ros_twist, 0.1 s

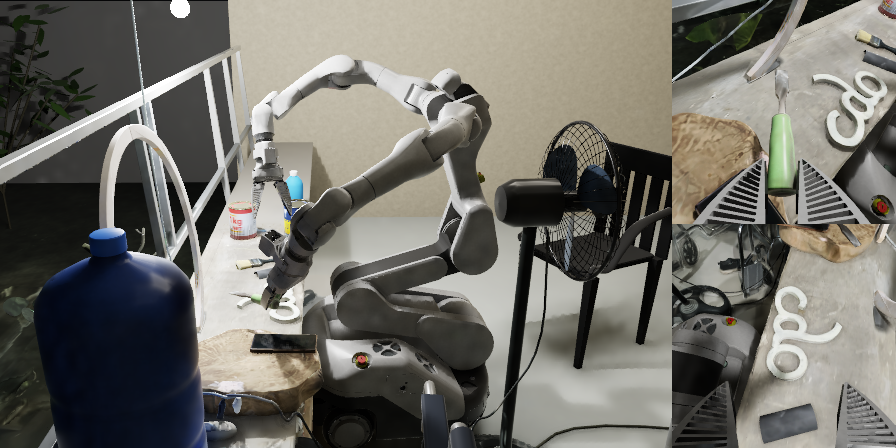R 555 -40 230, -7 49 -87, 99 13 0, 107. L 569 452 164, 29 -53 -80, -74 -65 17, 30. Camera 558 1842 877, -11 -93 -34, -99 11 0

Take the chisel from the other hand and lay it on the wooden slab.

right_twist: {linear: {x: 0.000, y: 0.000, z: 0.000}, angular: {x: 0.00, y: 0.00, z: 0.00}}
right_gripper: {position: 0.108}
left_twist: {linear: {x: 0.011, y: 0.151, z: -0.024}, angular: {x: 0.12, y: -0.10, z: 0.65}}
left_gripper: {position: 0.000}
